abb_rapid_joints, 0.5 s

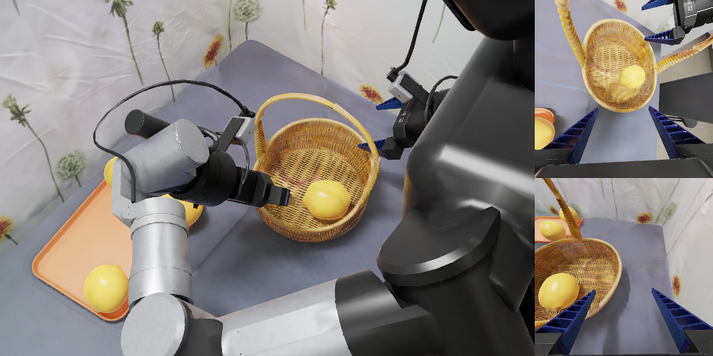R joints 49 -20 13 -141 -7 30 -89, 238 -229 103, 80 10 -59, 13 -99 1, 103. L joints -54 45 -49 -90 97 75 124, 309 34 136, -28 -57 -78, -91 -10 40, 95. Camera 42 450 968, 29 -45 -84, -84 -55 0
T_ROB_R: MoveAbsJ [48.6,-20.4,13.0,-141.4,-7.1,29.7,-88.7], vmax, fine, tool0;
T_ROB_R: g_MoveTo 103.4;
T_ROB_L: MoveAbsJ [-53.8,45.5,-49.4,-89.6,97.2,75.3,123.7], vmax, fine, tool0;
T_ROB_L: g_MoveTo 95.0;

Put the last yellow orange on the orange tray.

T_ROB_L: MoveAbsJ [-54.2,44.3,-49.9,-88.5,98.1,76.9,126.7], vmax, fine, tool0;
T_ROB_L: g_MoveTo 96.2;
